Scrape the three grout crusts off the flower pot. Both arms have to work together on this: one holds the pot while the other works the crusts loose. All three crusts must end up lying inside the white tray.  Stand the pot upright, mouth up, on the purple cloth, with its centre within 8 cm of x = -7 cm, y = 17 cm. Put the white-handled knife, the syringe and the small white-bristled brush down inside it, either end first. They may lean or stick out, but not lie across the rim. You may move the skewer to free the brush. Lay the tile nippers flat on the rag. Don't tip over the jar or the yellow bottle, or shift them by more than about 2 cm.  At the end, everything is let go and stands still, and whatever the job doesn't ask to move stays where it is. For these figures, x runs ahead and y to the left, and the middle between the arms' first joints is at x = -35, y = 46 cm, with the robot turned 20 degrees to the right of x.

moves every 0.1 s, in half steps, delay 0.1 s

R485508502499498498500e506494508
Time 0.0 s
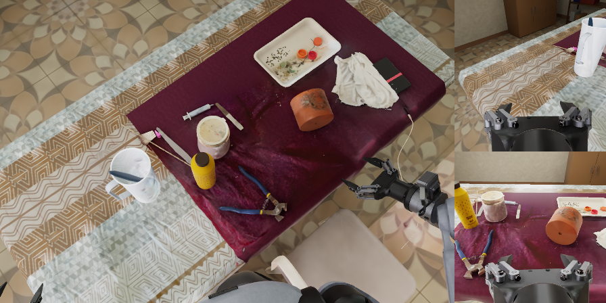C569 R589747330444559558572501569090e634716198 L378746256501559581600501498090e432713124

R447530505496490493500e522476528
R393562500491480485500e539452557
R350588481486470482500e549438585
R327602448484464482500e548434603
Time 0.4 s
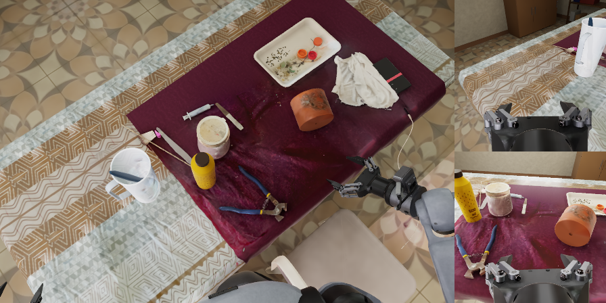C569 R576755331445565552567497575090e639711205 L378746256501559581600501498090e432713124

R330606420484466483500e538438611
R346594397483468487500e527448606
R381572398486472490500e516462591
R430544427491482496500e508478558
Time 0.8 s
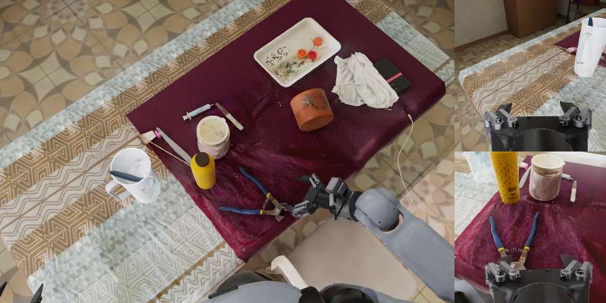C569 R545774317443576533549499587090e646700225 L378746256501559581600501498090e432713124

R470518464494492499500e502492523
R492506490
hold
hold
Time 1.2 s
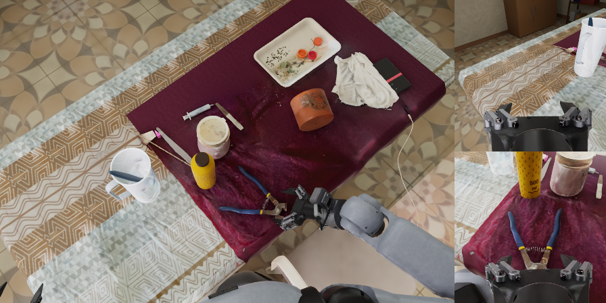C569 R539778310443578527544501590090e647697231 L378746256501559581600501498090e432713124

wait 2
R498502500500500500488
R498506501500500500488
R496508501500500500491
R495508503e501482521
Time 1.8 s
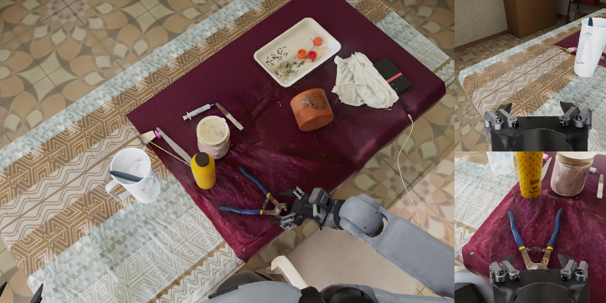C569 R538779310443578527544501590080e647697232 L378746256501559581600501498090e432713124

R495508503e500478523
R497510503
R497510503
R497508503
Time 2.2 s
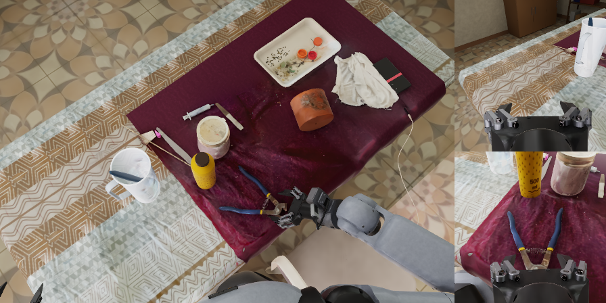C569 R537780311443578527544501590079e647695236 L378746256501559581600501498090e432713124

R498510501
R498510501
R496510501
R498508501
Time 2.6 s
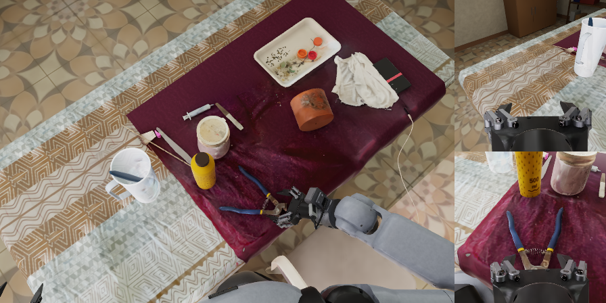C569 R536782312443578527544501590079e647695238 L378746256501559581600501498090e432713124

R498508500
R500510500
R500512500
R502512500
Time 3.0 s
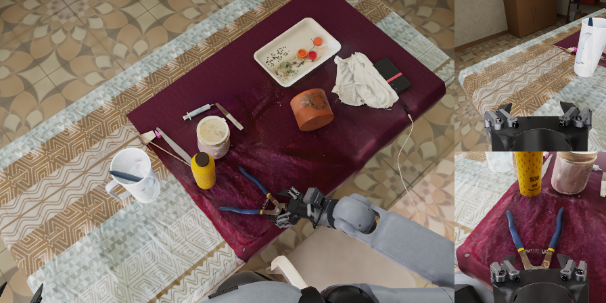C569 R536783312443578527544501590079e647694240 L378746256501559581600501498090e432713124

R500512500
R500512500
R500512500
R502512500
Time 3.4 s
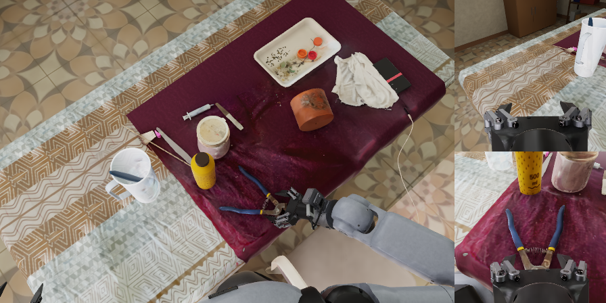C569 R536785312443578527544501590079e647694242 L378746256501559581600501498090e432713124

R502512500
R500512500
R500512500
R500510500
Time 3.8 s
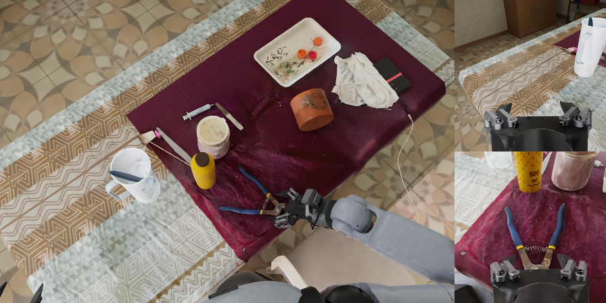C569 R535787312443578527544501590079e647694243 L378746256501559581600501498090e432713124

R502508500
R502508499
R502508499
R502508500
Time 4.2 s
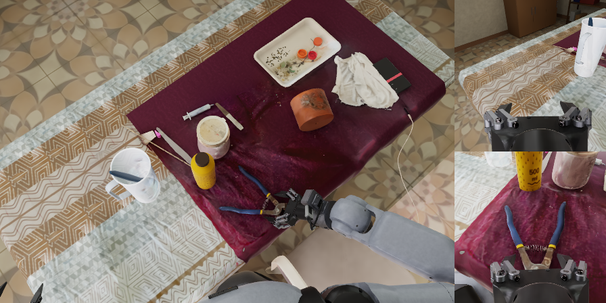C569 R535788312443578527544501590079e647694244 L378746256501559581600501498090e432713124

R502508500
R502510500
R500510500
R500508500
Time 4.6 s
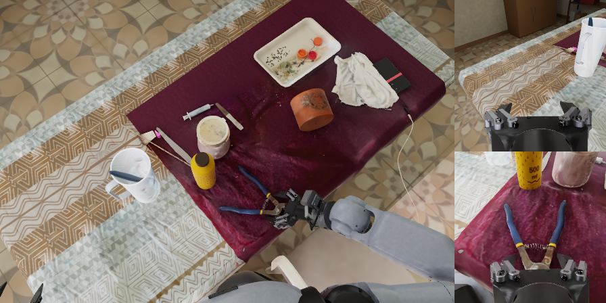C569 R535790312443578527544501590079e647694245 L378746256501559581600501498090e432713124

R502508499
R502508499
R502510499
R502512499
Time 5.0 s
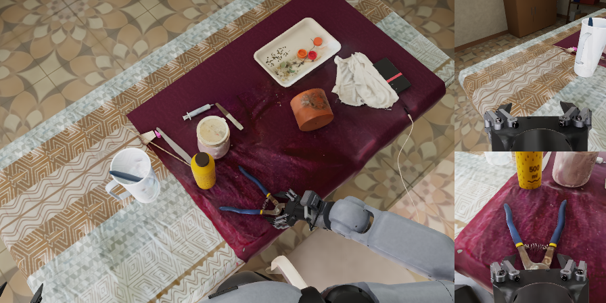C569 R535790312443577527544501590079e647694246 L378746256501559581600501498090e432713124

R500500500500500500500
R500500500
hold
hold
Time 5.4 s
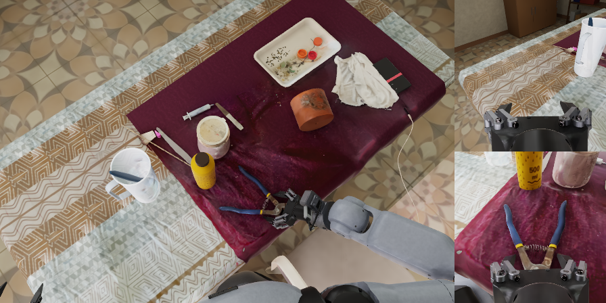C569 R535790313442577527544501590079e647694246 L378746256501559581600501498090e432713124

R500496500
R500490500
R500490500500500500460
R500494502502500500460
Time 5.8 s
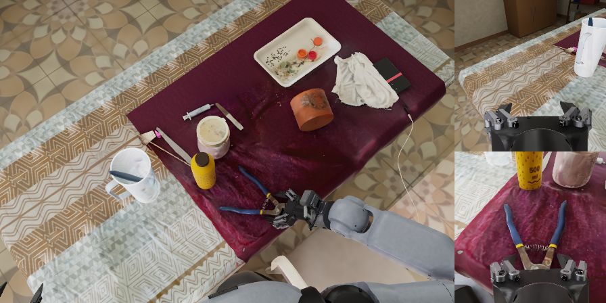C569 R535790312443577527544501590074e647694246 L378746256501559581600501498090e432713124

R500496502502500500460
R500498500500500500460
R499500498500500500460
R499500498500500500460
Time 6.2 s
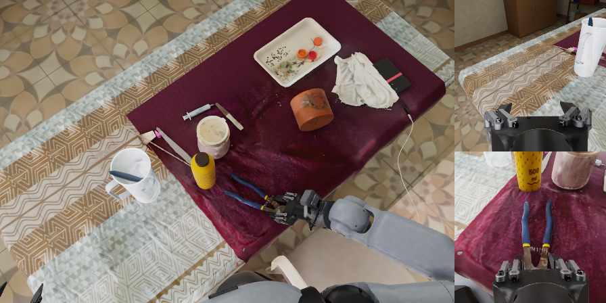C569 R535789313443577528544500590046e647694245 L378746256501559581600501498090e432713124

R498500500500500502460
R517462513500502502490
R536424528500504500490
R531430541506506501490
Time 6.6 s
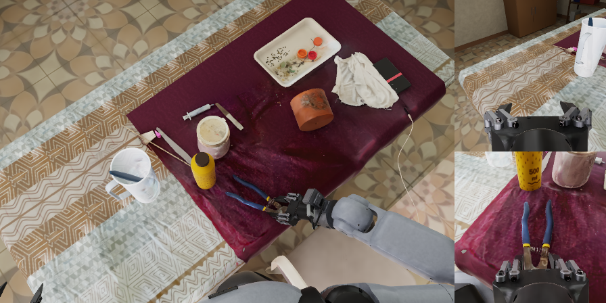C569 R538786313443578526544502590046e647694242 L378746256501559581600501498090e432713124

R518460534506506501490
R519480521
R521480524502504500490
R521480524e500488492
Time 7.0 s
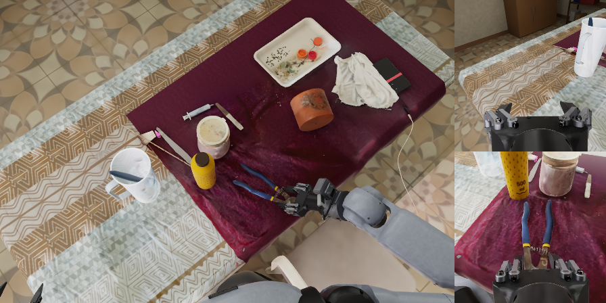C569 R542778318444577529547501588046e647695235 L378746256501559581600501498090e432713124

R519480521502506500490e500486494
R521482522
R520486519
R520484519502504500490
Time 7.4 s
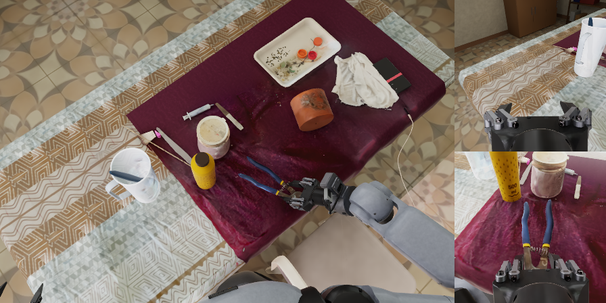C569 R546775321444577531549501587046e647694233 L378746256501559581600501498090e432713124

R519482521502506500490
R519480523
R519480521502504500490
R523480522502506500490
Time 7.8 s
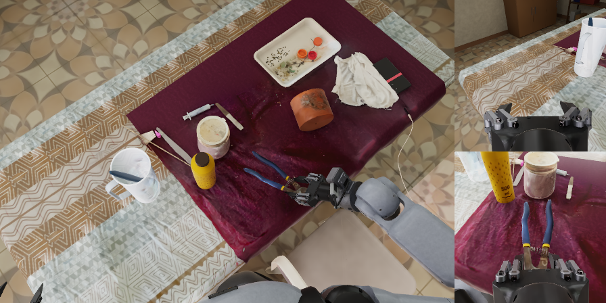C569 R550773324445577532552501586046e647694231 L378746256501559581600501498090e432713124

R521480524e499490496
R521480524502504500490e500488500
R518484519
R518484517500504500490
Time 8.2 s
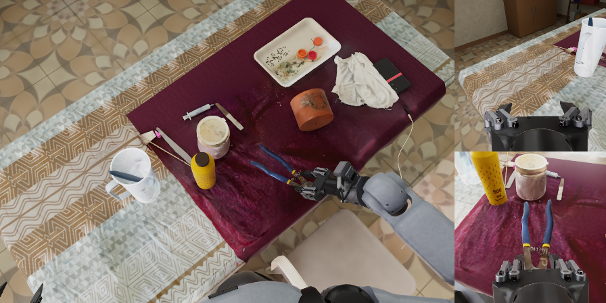C569 R554769328446577534554501584046e647693230 L378746256501559581600501498090e432713124

R520482519500506500490
R521480524502506500490
R521478524
R521480522502504500490
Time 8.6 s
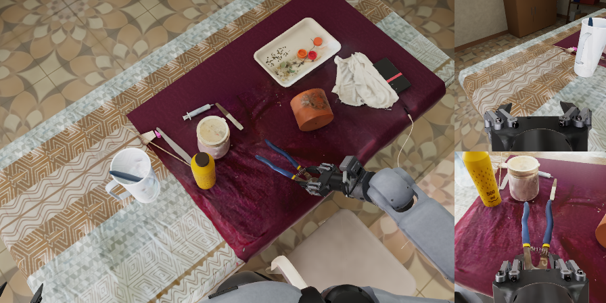C569 R558767330447577535556501583046e647693230 L378746256501559581600501498090e432713124

R523480524502506500490
R521480522
R518480519502504500490
R542464539502510499490e500490498
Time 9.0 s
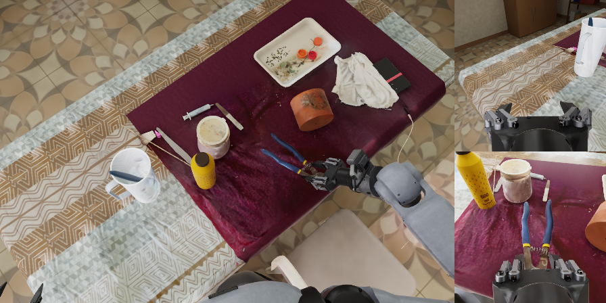C569 R562764333448577536559502581046e647693229 L378746256501559581600501498090e432713124

R566446558502514500490e500490502
R557456552504512501490
R531474531504506501490
R513486516
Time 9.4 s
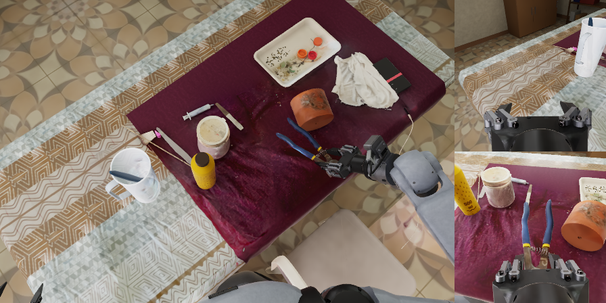C569 R571757341451577540564501577046e646692229 L378746256501559581600501498090e432713124

R513486516502502500490
R513486514500504500490
R511486513
R507486514
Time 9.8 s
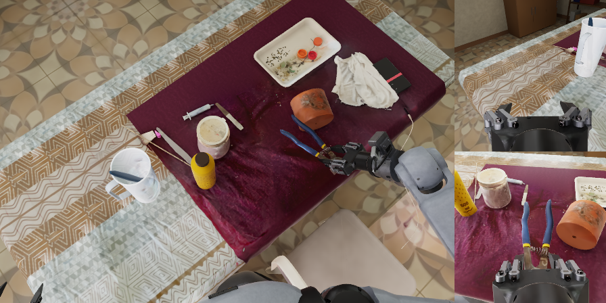C569 R574756343452578540565501576046e647692230 L378746256501559581600501498090e432713124

R507488512
R508488510502502499490e500490500
R508488510e500490500
R506490510
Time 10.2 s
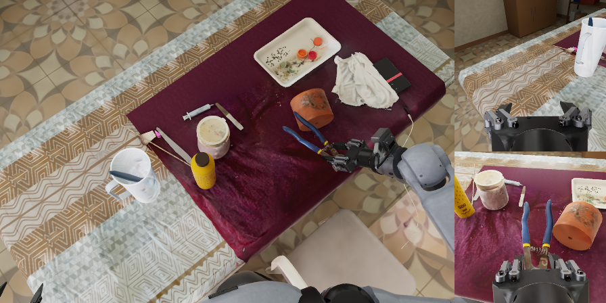C569 R575754344452578541566501575046e647691230 L378746256501559581600501498090e432713124

R506492510502502500490
R508492510
R508490508
R508488510
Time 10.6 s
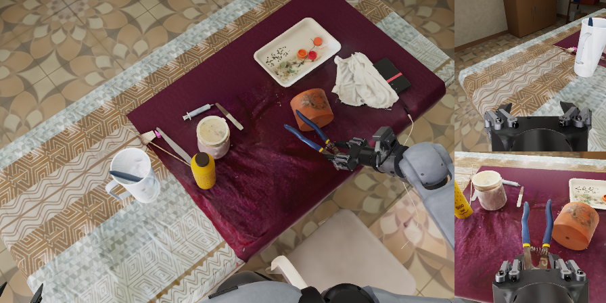C569 R576753345453578542567501575046e647691231 L378746256501559581600501498090e432713124

R508490510502502500490
R508490510
R508490508
R506492508
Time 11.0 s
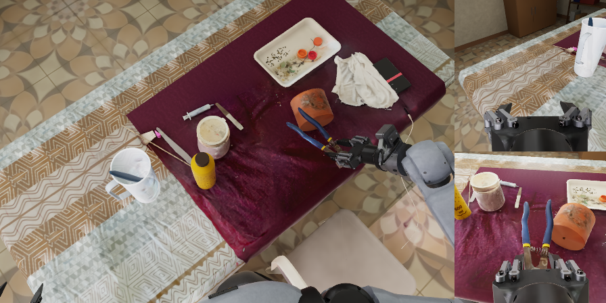C569 R577752346453577542567501574046e647691231 L378746256501559581600501498090e432713124

R502494507
R501496504
R499496504
R499496504
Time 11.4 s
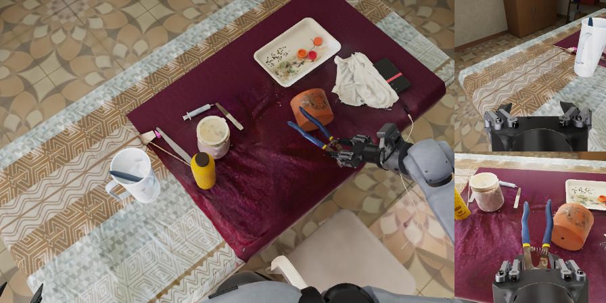C569 R578752347453577542567501574046e647691231 L378746256501559581600501498090e432713124

R499496504
R499496504
R500496502
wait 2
R507494506500504500490
R512490509
R516492510
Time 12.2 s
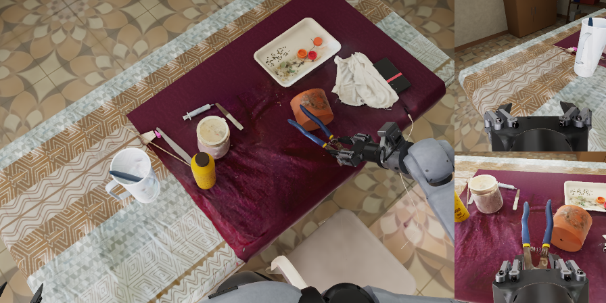C569 R578750348453577543568501573046e647690231 L378746256501559581600501498090e432713124

R516494510500502500490
R514494510
R511494507498502500490
R509494506
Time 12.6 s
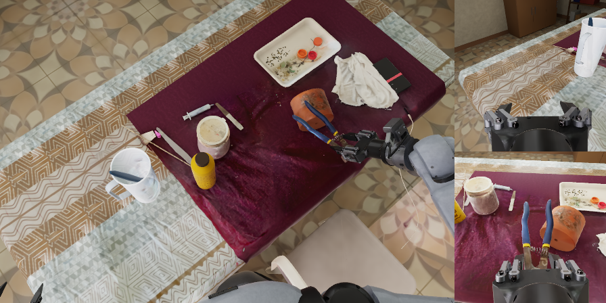C569 R581749350454577544569501572046e647689232 L378746256501559581600501498090e432713124

R509494506500502500490
R509496506
R507496504
R507496504498502500490
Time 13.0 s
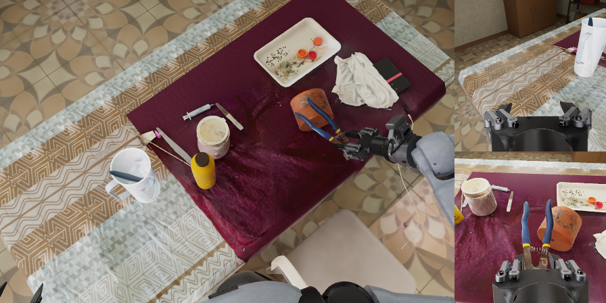C569 R583748351454577544570501571046e646687232 L378746256501559581600501498090e432713124

R507496504
R509496506
R509498504500502500490
R507498504
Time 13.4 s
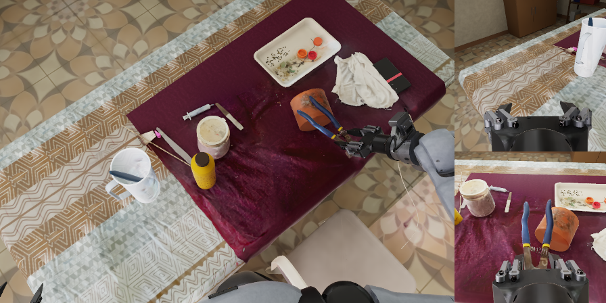C569 R584747352454577544571501571046e646686233 L378746256501559581600501498090e432713124

R507498504
R507496504498502500490
R509496504
R507498504
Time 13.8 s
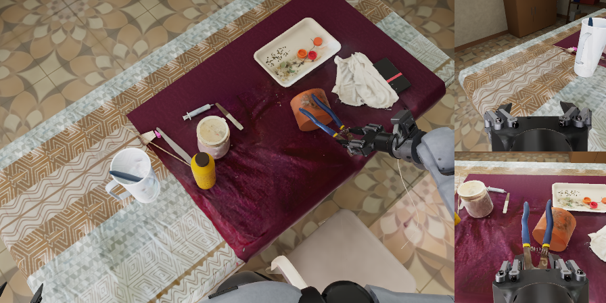C569 R585746353455577545571501570046e646685233 L378746256501559581600501498090e432713124

R504500501
hold
hold
hold
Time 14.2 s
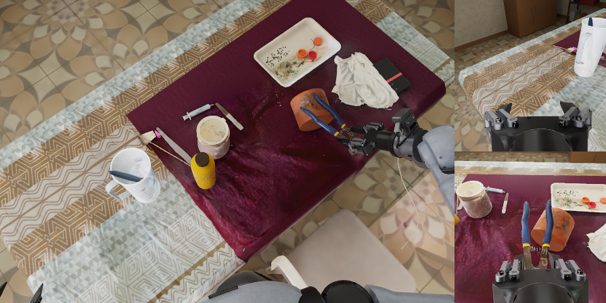C569 R586745354455577545572501570046e646684234 L378746256501559581600501498090e432713124

R503502503e500500500
R511504515500502502490e500504508
R522506536501504504490e501508521
R532512553502506507490e502512533
R543518569500506508490e501516546
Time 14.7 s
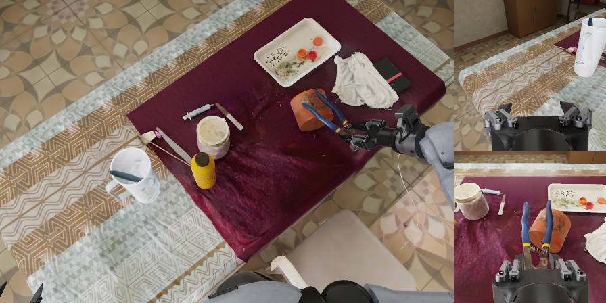C569 R588746358454576545572503569046e646685237 L378746256501559581600501498090e432713124

R553524577500508508490e500520558
R562530588500510508490e496522563
R568538591500510506490e493522570
R571544594499510506490e489524578
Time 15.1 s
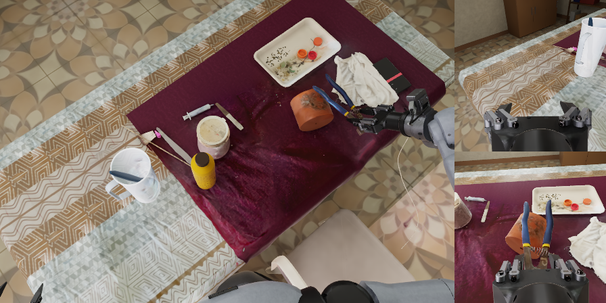C569 R597751374452573548575507566046e646689249 L378746256501559581600501498090e432713124

R576550591499510504490e484524580
R578554590500508502490e479524581
R576558581498508500490e475524582
R574556576499508498490e470522579
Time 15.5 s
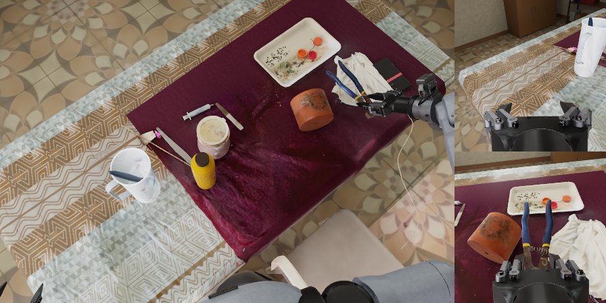C569 R610761392452572549578509562046e642694265 L378746256501559581600501498090e432713124

R572552568500508494490e466522576
R567548560498508493490e465520572
R561544551498506493490e462518567
R555538543500504492490e462516561
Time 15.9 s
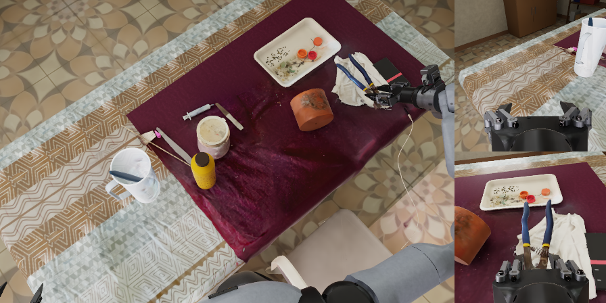C569 R622772405456574550580507559046e636699280 L378746256501559581600501498090e432713124

R551528536501504490490e466512551
R543522527498504491490e468510546
R531514522500502494490e472508538
R525510517500502494490e479506528
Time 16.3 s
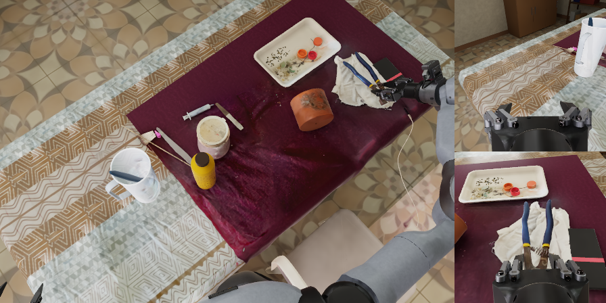C569 R630777412461577551581503558046e629701290 L378746256501559581600501498090e432713124

R518506509e488504515
R507500504e494500507
hold
hold
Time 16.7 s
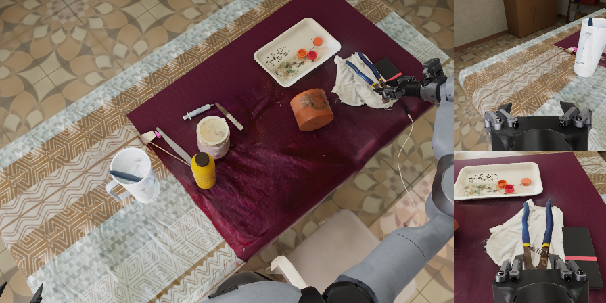C569 R633779413463578551582501558046e627702294 L378746256501559581600501498090e432713124

hold
hold
R500510498
R501524496
R501534494
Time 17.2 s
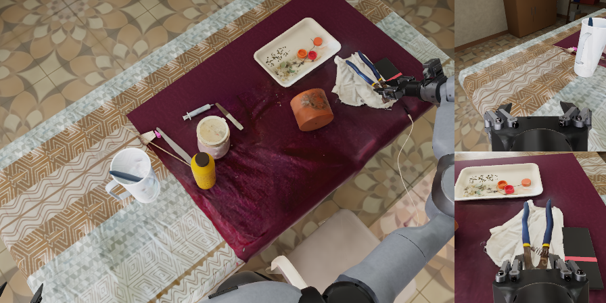C569 R633779413463577551582501558046e627702294 L378746256501559581600501498090e432713124

R501522496
R500518498
R502520500e491494510
R500520500e491492512
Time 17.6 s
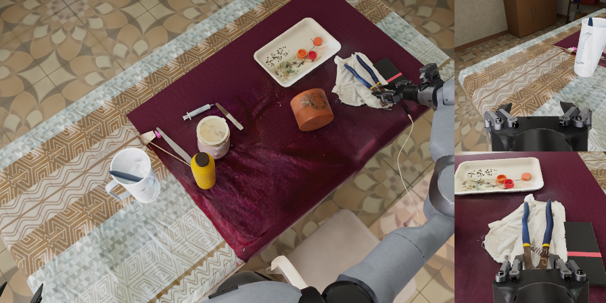C569 R632784413462577551582502558046e626703294 L378746256501559581600501498090e432713124

R507516498
R507508498500500498529
R502504499500500500529
R503504497500500500525
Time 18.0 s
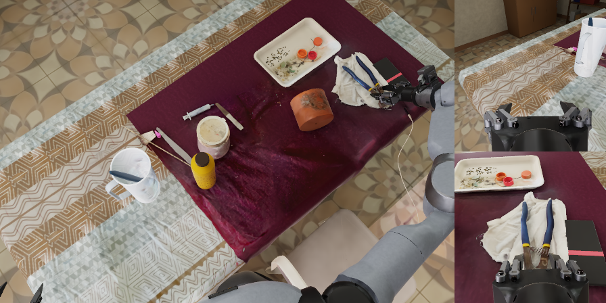C569 R632786413463577551582501558057e625703295 L378746256501559581600501498090e432713124

R503504497500500500508
R503506497
R503506497
R500504498
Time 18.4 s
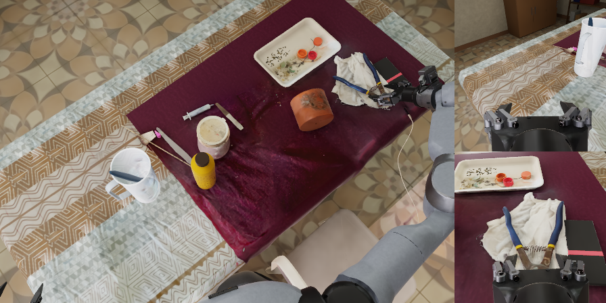C569 R633786413462577552582501558073e626702295 L378746256501559581600501498090e432713124

R501468494
R504430491
R501398490502500500517
R487396486502498500517
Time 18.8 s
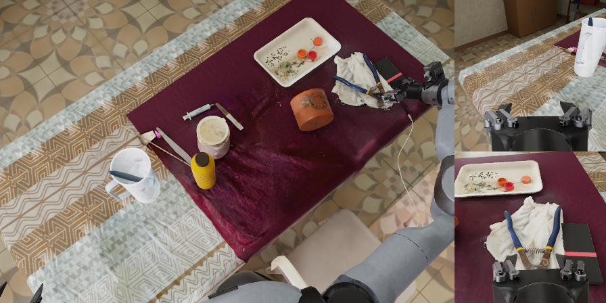C569 R634777411463578551582501557075e628699292 L378746256501559581600501498090e432713124

R483436494502498500512e518468476
R487476501e503484495
hold
hold
